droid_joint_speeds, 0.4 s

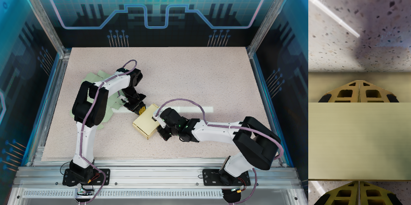R joints 53 88 39 -4 3 3, 221 -19 41, 40 46 -80, 76 -65 0, 0. L joints -26 125 91 -64 27 -72, 307 74 26, -31 -35 -89, 75 -67 0, 0. Camera -167 7 946, 50 0 -86, 0 -100 0

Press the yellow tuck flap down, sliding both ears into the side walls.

[0.00, 0.00, 0.00, 0.00, 0.00, 0.00, 1.00, 0.00, 0.00, 0.00, 0.00, 0.00, 0.00, 1.00]
